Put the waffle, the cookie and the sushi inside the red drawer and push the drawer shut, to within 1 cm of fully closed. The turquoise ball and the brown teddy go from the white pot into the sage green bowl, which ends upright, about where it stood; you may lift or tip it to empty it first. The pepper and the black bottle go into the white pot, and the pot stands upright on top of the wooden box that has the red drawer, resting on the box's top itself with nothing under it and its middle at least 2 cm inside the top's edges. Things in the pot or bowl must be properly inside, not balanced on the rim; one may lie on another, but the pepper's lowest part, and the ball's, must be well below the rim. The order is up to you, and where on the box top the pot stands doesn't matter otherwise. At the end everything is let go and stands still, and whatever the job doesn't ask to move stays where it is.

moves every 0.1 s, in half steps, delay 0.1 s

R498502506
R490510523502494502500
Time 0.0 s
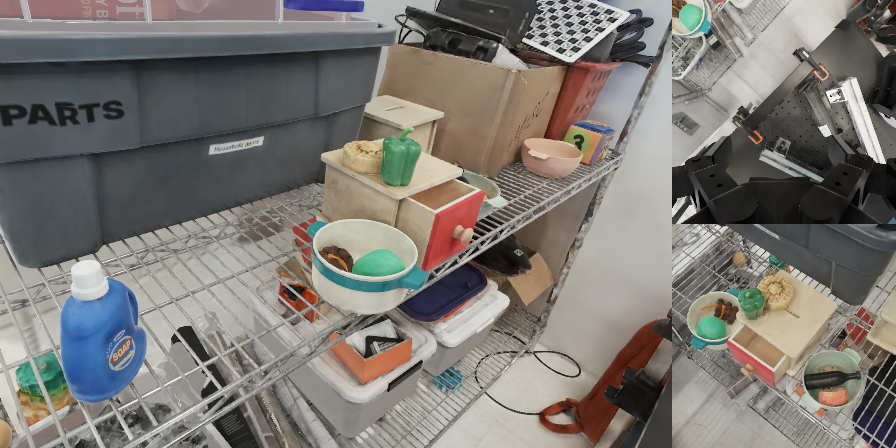C530 R576489303500600499600500499085

R480522550504488506500
R470538575507482507500
R464552595509478509500
R457566610511472509500
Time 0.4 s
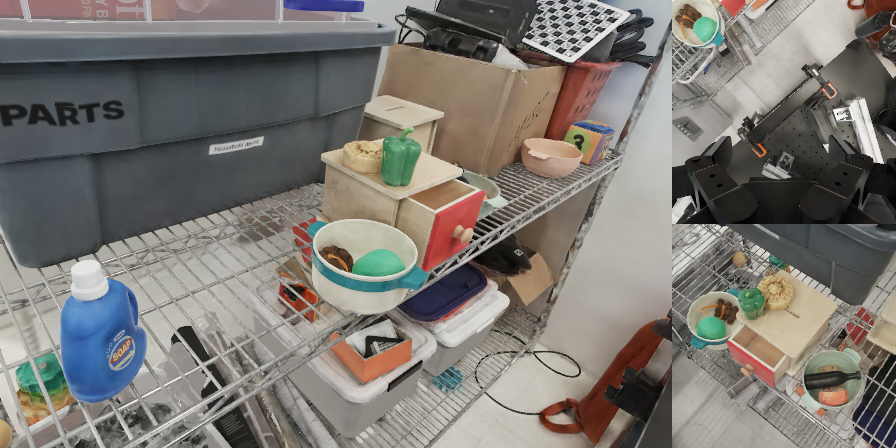C530 R572493313497600502600503507085

R454578620513468511500
R452590624515464511500
R452600624517462511500
R453608618519462509500
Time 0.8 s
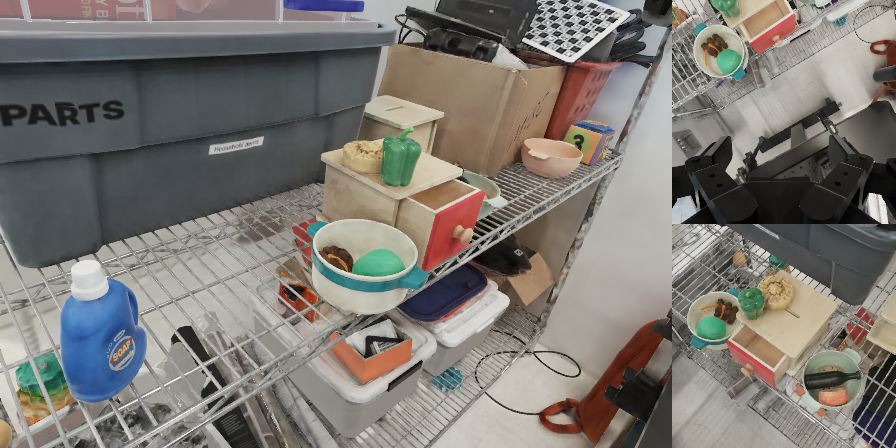C530 R563506335489599511596508527085

R457612610519462509500
R464612599519462507500
R467610587519462507500
R472606573518466505500
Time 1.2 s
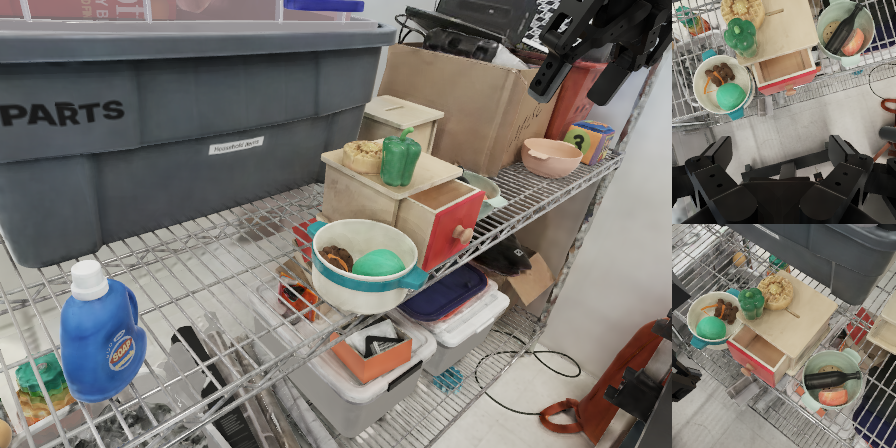C530 R555524356480596520586508551085

R477600558518470505500
R484588545516474503500
R487574533514478501500
R492556521510482501500
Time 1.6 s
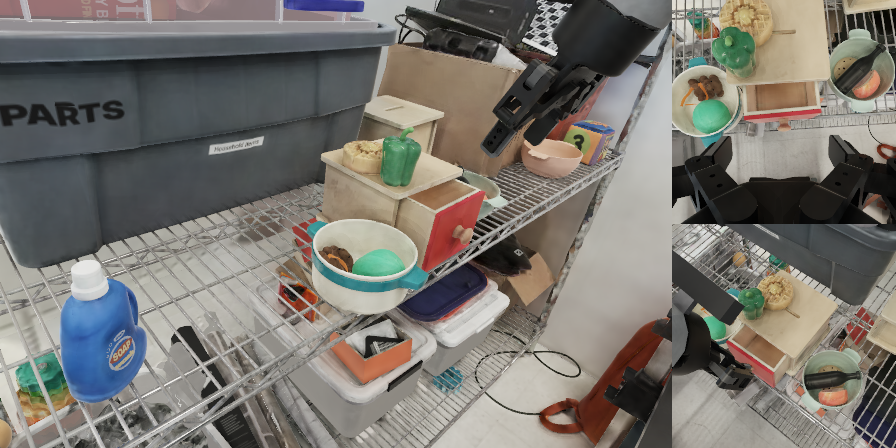C530 R551540367473592527575502566085

R495538508506488500500
R500522500
R502512496
R502508494
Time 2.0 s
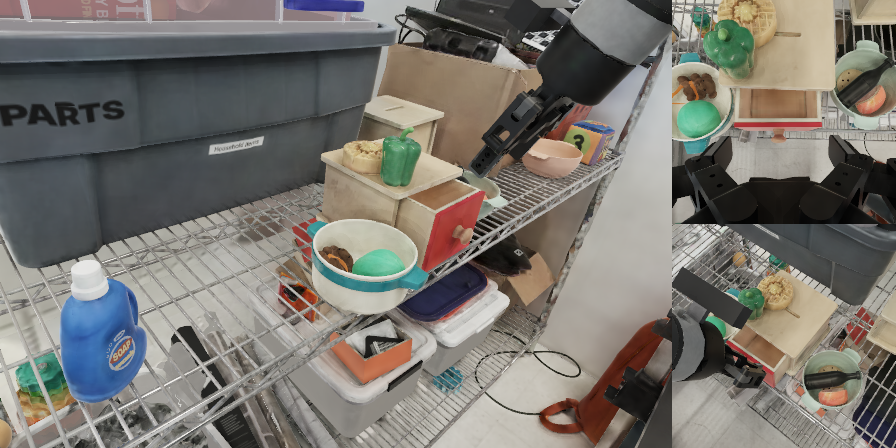C530 R550545370471591529570499571085

R502506494
R502506494
R500504496
R500504498
hold
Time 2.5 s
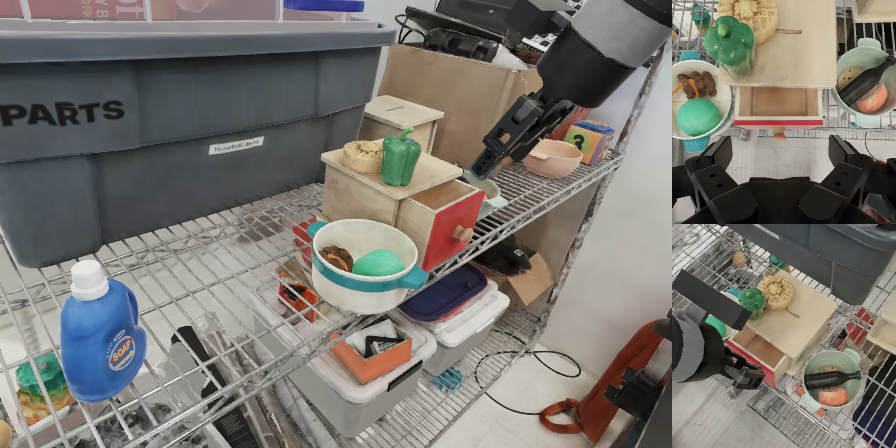C530 R550546369471591529570499571085

hold
hold
hold
R494508504498500500460
R487516511496500498460
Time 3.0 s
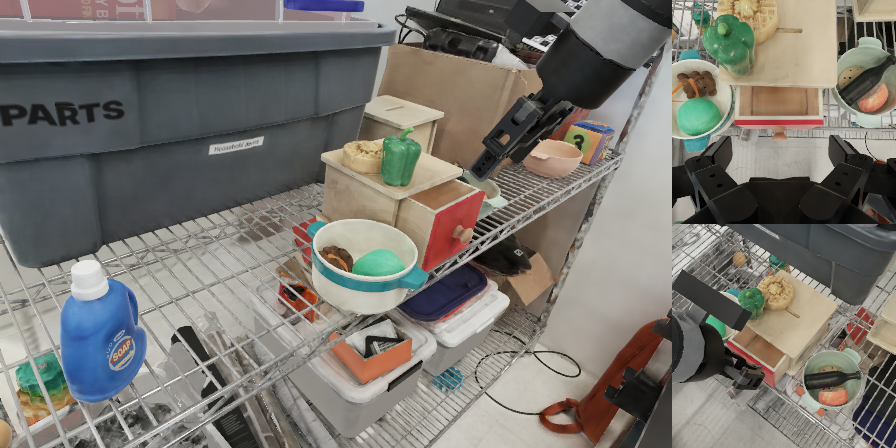C530 R550546369471591529570500571084

R481522516496500496460
R481522518498500496472
R481520518498500496488
R482520520
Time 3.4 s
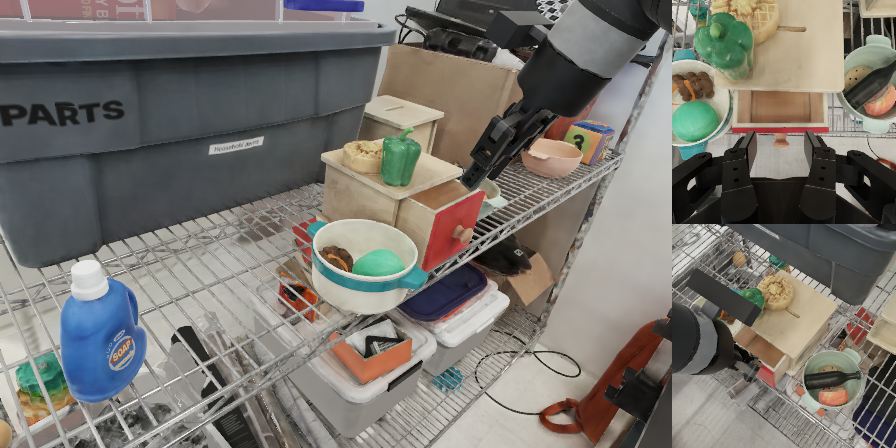C530 R547550371473593526570500571041

R480518520498500496500
R482520520
R480520520498500496500
R482520520
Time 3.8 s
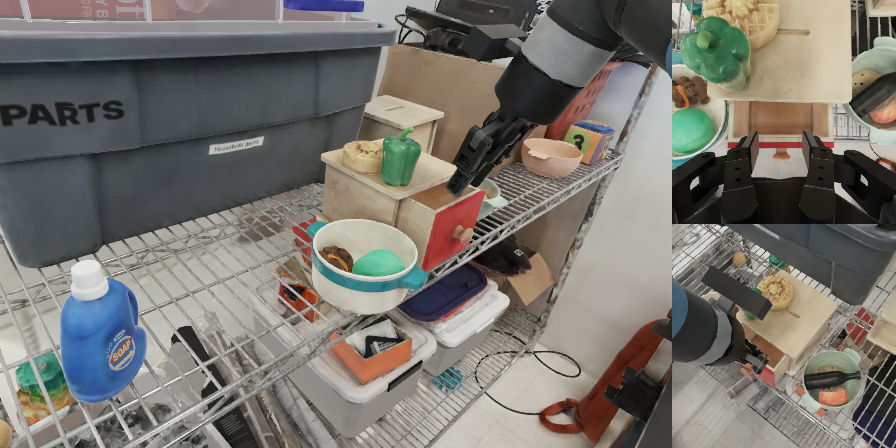C530 R544554374475594525570500571040

R483522517
R489526513
R491528511
R493528509
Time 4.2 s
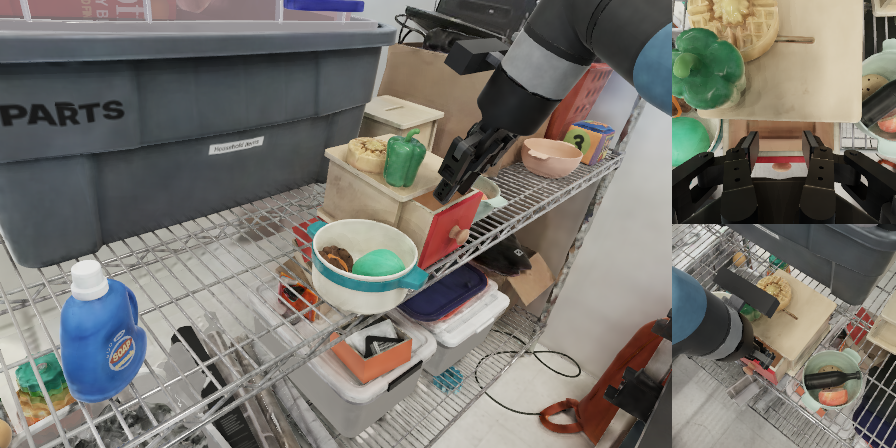C530 R542558377475594524570500571040

R504520496
R515510485
R522502478
R522498478
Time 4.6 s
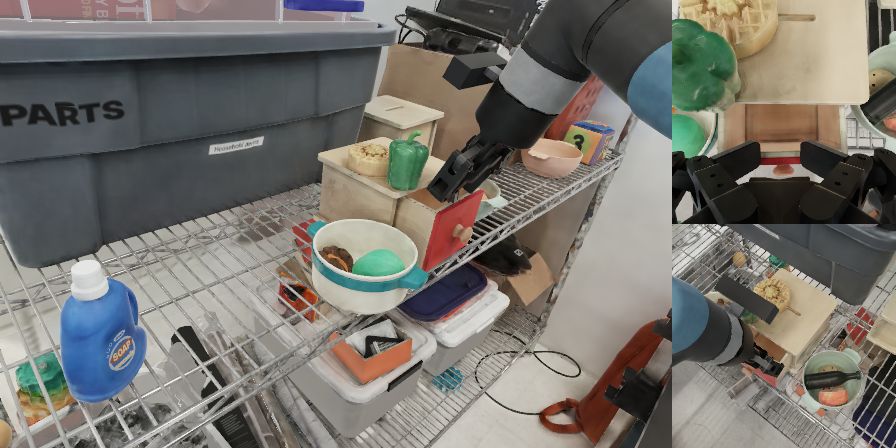C530 R543562376476594524570500571040

R517498485
R519496484
R521496484
R524494478
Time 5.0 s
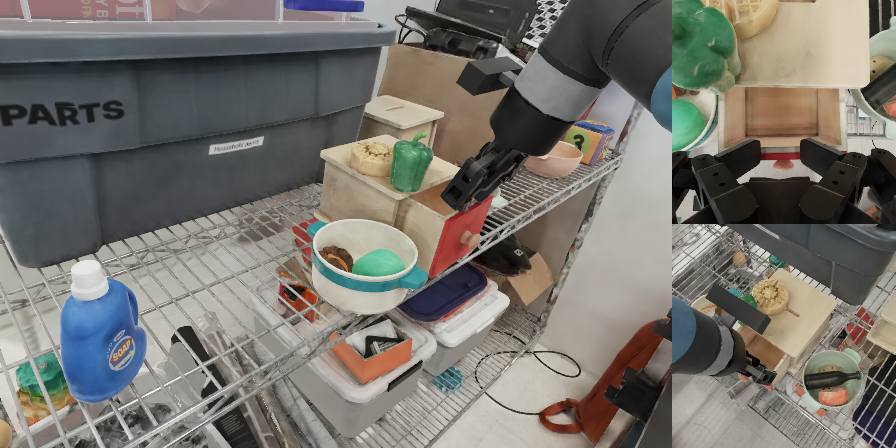C530 R546562372476594524570500571040

R524494478
R517494485
R510494495
R502494502
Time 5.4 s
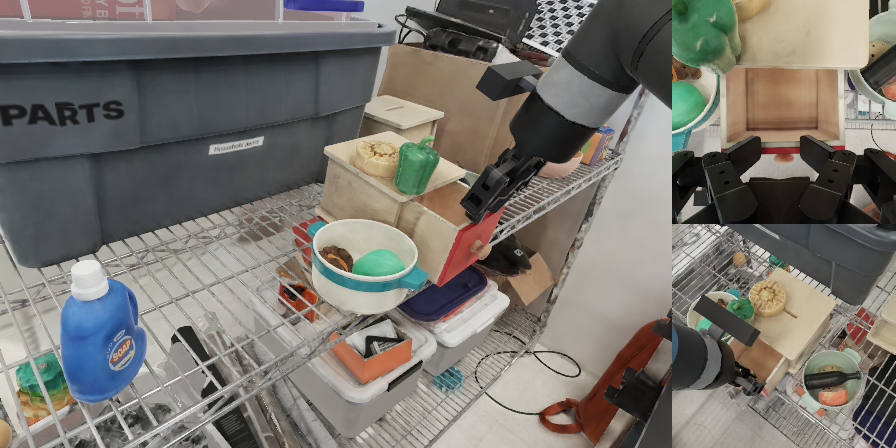C530 R550562369476594524570500571040

R500484504
R498472506
R485448513498490496540
R474432520493480493540
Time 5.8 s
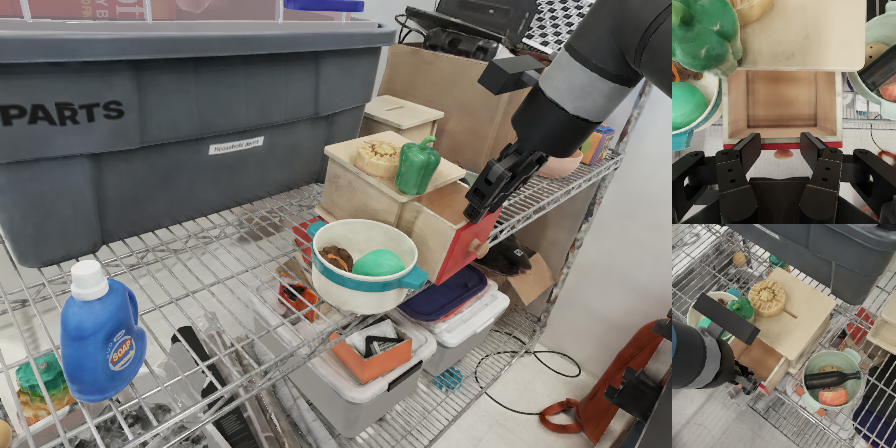C530 R550560369476594523570500572040

R450418532493470489540
R437416541493468489531
R425414546497478492518
R426414548500490498505
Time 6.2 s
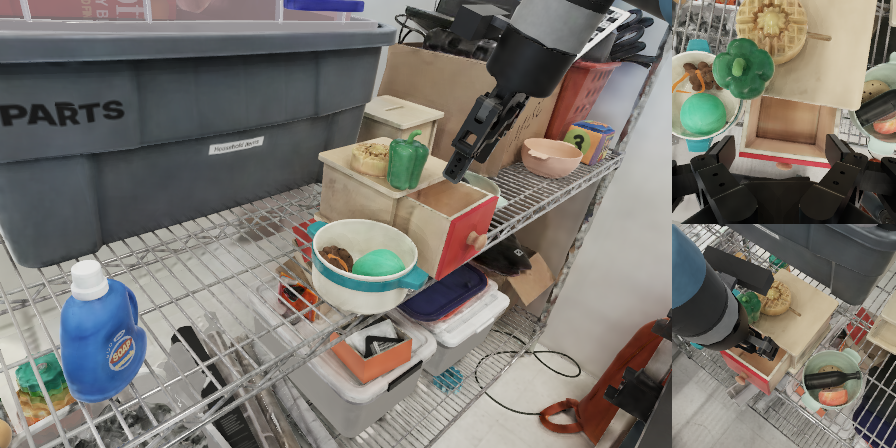C530 R541547374479597515557500582082

R425416546
R425418546
R452448528
R479476514
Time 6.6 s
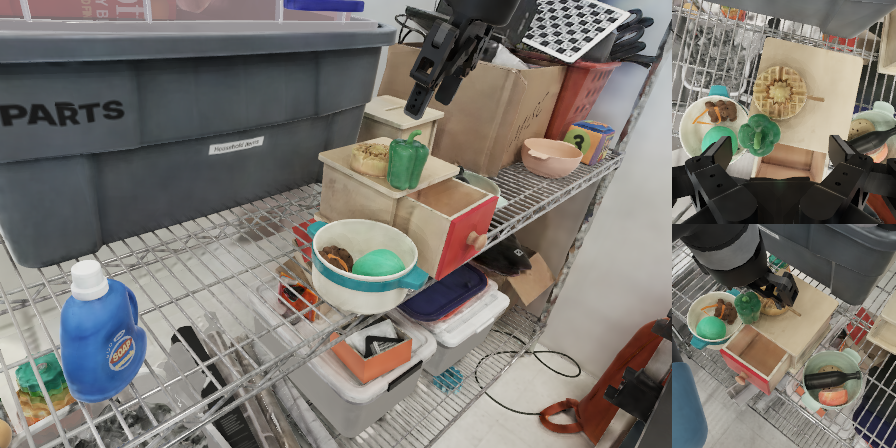C530 R528533382478597514555500584085

hold
R498496502
R498496502
R498496502
hold
R477522516
R433568542
R414590551
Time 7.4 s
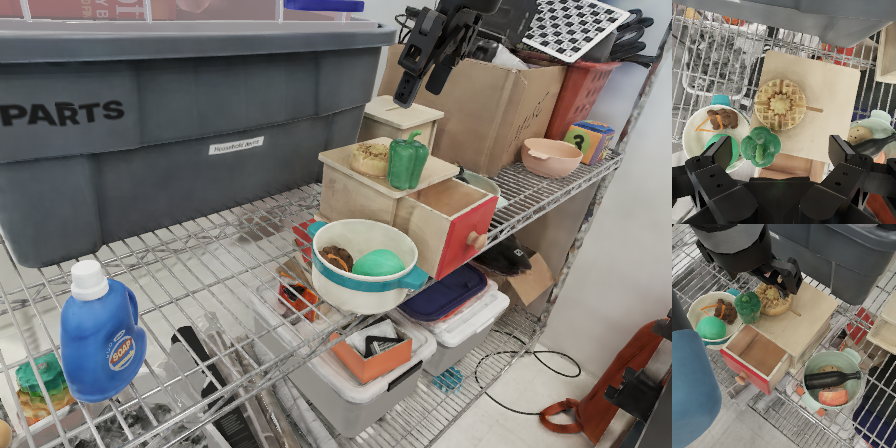C530 R525534384478597514555500584085

R440564533
R481522510
hold
hold
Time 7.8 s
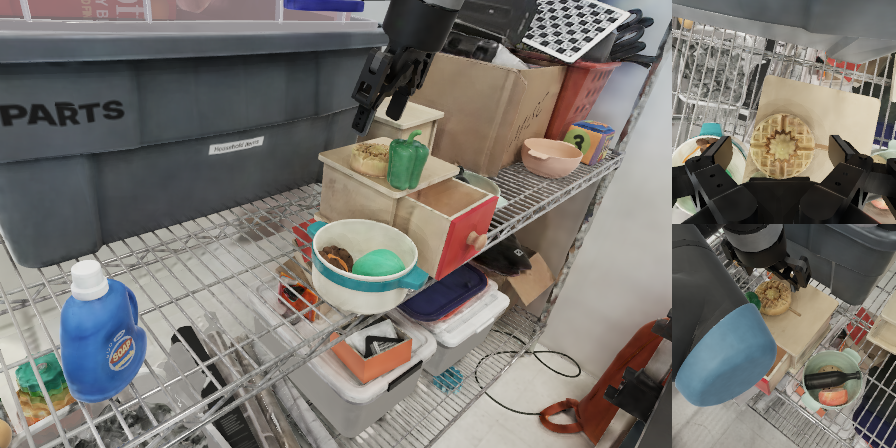C530 R516543389479597514555500584085

hold
R504488498500492498460
R508476497500484496460
R515448493500470494460
R521426492501462492460
